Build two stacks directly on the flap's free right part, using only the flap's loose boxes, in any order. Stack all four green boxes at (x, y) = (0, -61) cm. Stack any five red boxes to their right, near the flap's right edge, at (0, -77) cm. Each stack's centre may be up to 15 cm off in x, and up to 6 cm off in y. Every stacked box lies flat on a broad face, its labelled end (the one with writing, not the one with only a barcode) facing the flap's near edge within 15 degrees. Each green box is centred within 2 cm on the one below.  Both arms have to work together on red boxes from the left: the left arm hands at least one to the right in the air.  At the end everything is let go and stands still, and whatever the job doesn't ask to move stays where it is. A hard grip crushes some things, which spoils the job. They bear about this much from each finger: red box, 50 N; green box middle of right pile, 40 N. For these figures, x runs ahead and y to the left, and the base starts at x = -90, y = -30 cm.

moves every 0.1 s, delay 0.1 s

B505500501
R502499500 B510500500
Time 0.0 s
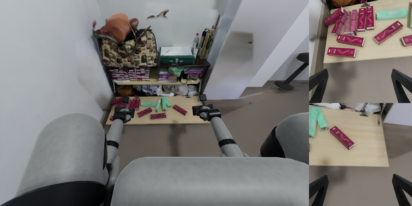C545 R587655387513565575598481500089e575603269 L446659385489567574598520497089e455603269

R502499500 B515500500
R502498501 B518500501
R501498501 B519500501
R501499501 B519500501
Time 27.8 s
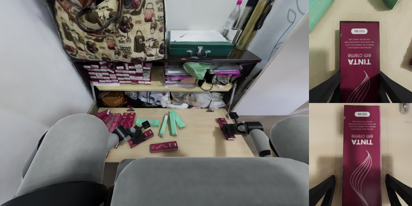C546 R629675353500588548600500500069e596595259 L480676338543587523551498414043e428589256

R500502499 L500501500500500500489
R499502499 L500500500500500500494
L500500500500500500494
R500491496 L500490501500500500494
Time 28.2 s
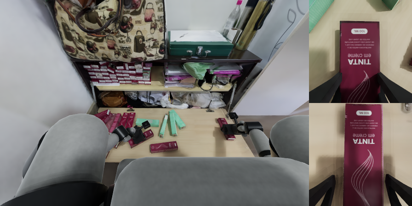C546 R629675353500588548600500500069e596595259 L481676338543587523551498414041e428589256

R500481492 L500480501500500500505
R496471488501501504500 L506466504499499496500
R492469483501501507500 L507462505497498494500
R480478485501500509500 L517469509496497491500
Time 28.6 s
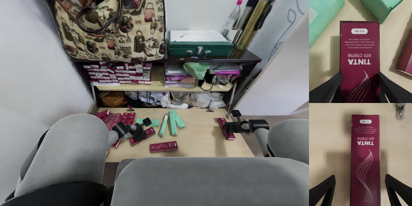C546 R627665351497587550600503500069e597596253 L484666338547586522552494415041e426588257

R474487489501500509500 L526479511495497490500
R470491491502500510500 L531485511494497490500
R480494494502500507500 L525489508496498492500
R478494494501500508500 L525488509497498492500
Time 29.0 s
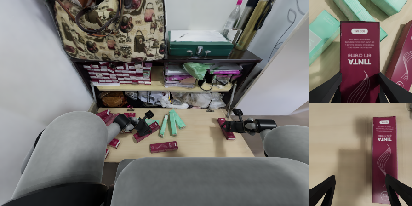C546 R618658348487584552599515501069e596598246 L494657343557580519554482418041e429589261

R469490494502500510500 L528488509495498491500
R463486495503500511500 L535483511495497489500
R475493495501501507500 L525486510497498492500
R477494494501501507500 L524488509497498492500
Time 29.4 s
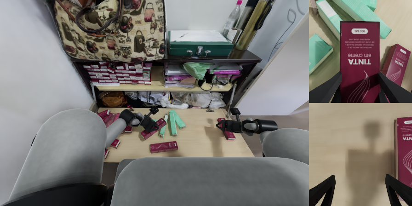C546 R607653346477581554597526502069e593600243 L504653345565574516553471421041e434592264

R472489494502501509500 L526488510495497491500
R466487494503501510500 L534483512495497488500
R477493495502501507500 L525485509497498491500
R480494495501501507500 L523487510496498492500
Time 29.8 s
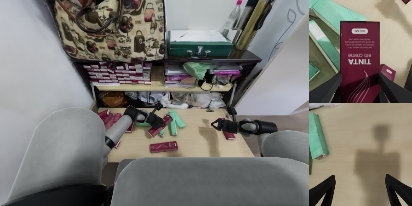C546 R594648345467575557592538504069e587604240 L516648349574566514551458425041e442596268

R478491495502501509500 L527487511495497490500
R472489496503500511500 L535482512495497488500
R483495495501500507500 L523486508497498492500
R481493495502500509500 L520488508495497490500
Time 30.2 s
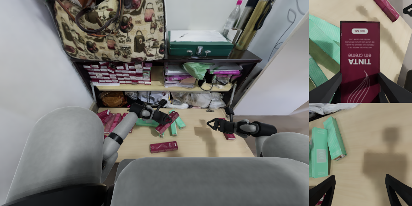C546 R587645344460570559588547504069e583606238 L525644352581558513548448429041e449598271

R473488495503501513500 L524487510493495486500
R469488494504500517500 L529486510491495482500
R472490495504500517500e489504490 L530483508491496481500
R479492495504501516500e493502490 L523489507491495482500
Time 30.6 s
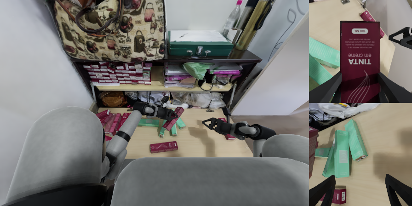C546 R575639342445556562575565509069e577608236 L536638356591540513539431440041e458600274

R482493496504501515500 L520490506491495482500
R485496495503501516500 L519490504491495482500
R486495496504501516500 L516490505492495482500
R489495497504501516500 L514491505492495482500
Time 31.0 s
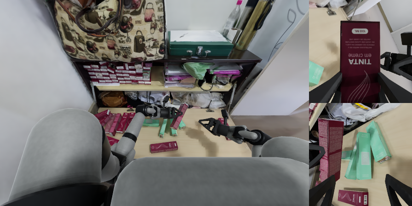C546 R567636341435539565560579513069e574609234 L543635358597519516525416451041e465602274

R490496497504501516500 L512493504491495483500
R495499498502501509500 L508495503495497489500
R495499498502501509500 L506495503495497489500
R494497499503500512500e501500496 L505495503494496486500
